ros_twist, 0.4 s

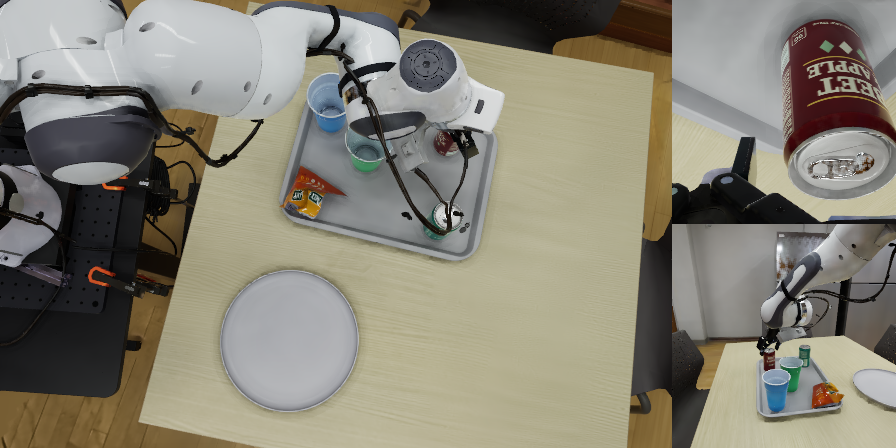R 790 233 98, 34 17 -92, -44 90 0, 87. Camera 575 -156 985, -1 20 -98, 100 7 1

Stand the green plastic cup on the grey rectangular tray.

twist: {linear: {x: -0.184, y: -0.001, z: 0.113}, angular: {x: -0.52, y: 0.34, z: -0.66}}
gripper: {position: 0.050}
